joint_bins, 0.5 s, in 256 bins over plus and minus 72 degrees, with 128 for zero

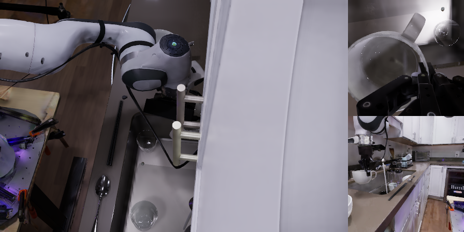R joints -1 18 15 -100 -5 118 -65, 627 142 93, 0 1 -100, -99 15 0, 5. Camera 697 -439 1135, -6 48 -87, 99 12 0

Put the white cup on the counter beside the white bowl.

133 127 136 120 126 134 98 1
